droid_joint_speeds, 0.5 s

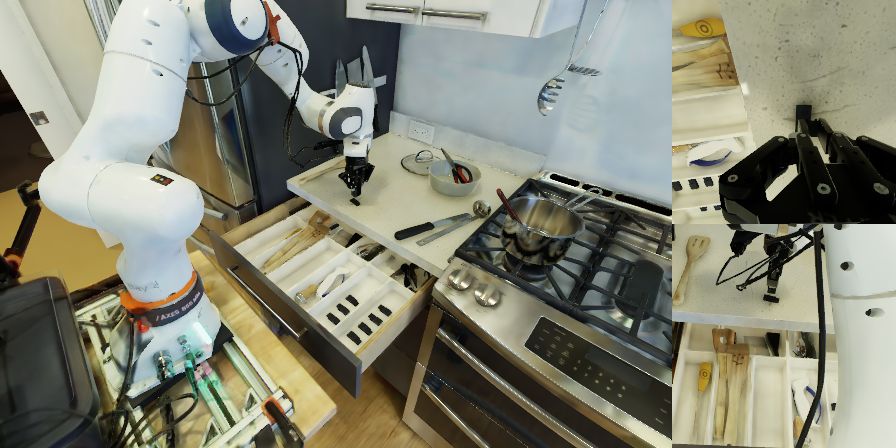R joints 25 39 -19 -105 20 141 94, 640 75 42, 0 0 -100, 98 -18 0, 17. Camera -77 -525 638, 56 55 -62, 69 -72 -1

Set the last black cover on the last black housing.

[0.00, 0.03, 0.02, 0.01, 0.01, 0.03, 0.01, 1.00]
